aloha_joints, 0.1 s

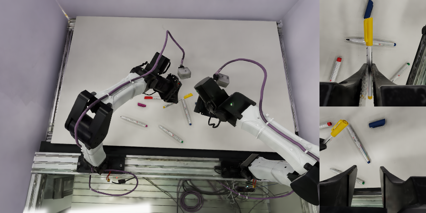R joints 43 81 61 -48 15 53, 233 -114 126, 45 5 -89, -20 -97 -15, 39. L joints -33 109 74 -27 40 14, 283 -8 82, -6 -74 -67, -82 -34 45, 9. Camera 3 47 880, 29 2 -96, 4 -100 -1
[-0.579, 1.908, 1.286, -0.466, 0.704, 0.240, 0.11, 0.747, 1.416, 1.067, -0.843, 0.268, 0.929, 0.45]

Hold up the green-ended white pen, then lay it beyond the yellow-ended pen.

[-0.529, 1.961, 1.412, -0.581, 0.620, 0.590, 0.00, 0.858, 1.430, 1.003, -0.697, 0.165, 0.766, 0.47]
